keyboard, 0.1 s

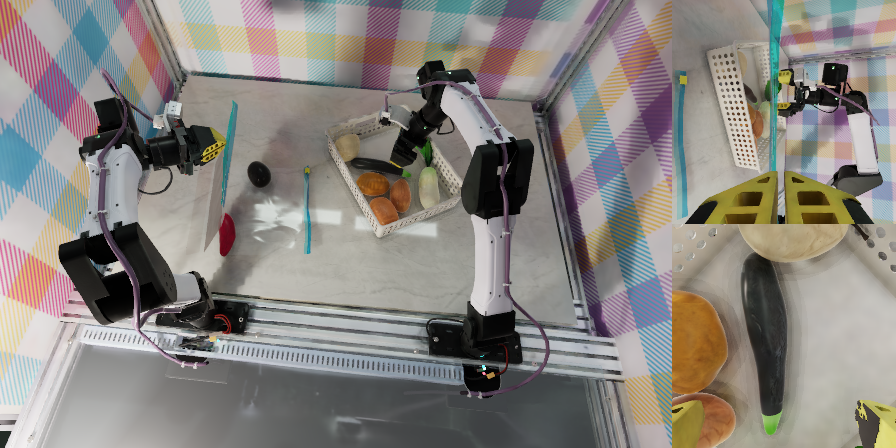R 177 764 627, -39 92 8, 31 5 95, 82. L -223 602 503, 83 29 48, 31 -95 2, 3. Camera 860, 2 88 47, 100 -2 0

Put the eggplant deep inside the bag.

R> d1 f1 x1 L> x3
